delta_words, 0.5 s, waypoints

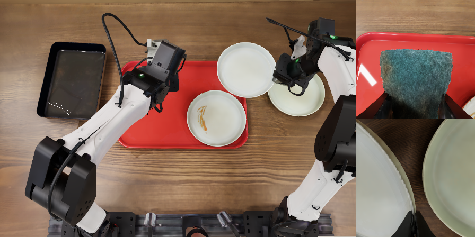R 290 823 394, -29 94 16, 88 33 -33, 3. L -54 757 379, -2 81 58, 100 -2 5, 41. Camera 907, -1 95 31, 100 1 0

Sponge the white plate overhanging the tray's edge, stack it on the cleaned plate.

R right 137 down 3 near 34 tipnear 2 cw 2 tipleft 2 close 3 L tipaway 0 close 41
